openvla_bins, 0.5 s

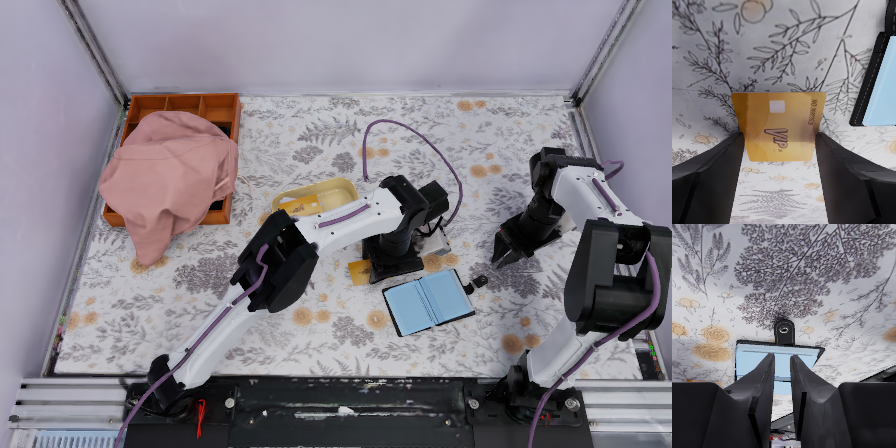R 324 70 988, -5 55 83, 49 74 -46, 13. L 77 90 1044, 0 50 87, 23 84 -49, 53. Camera 964, -2 -50 -87

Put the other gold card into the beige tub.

128 128 128 128 128 128 39 129 123 121 128 128 128 140
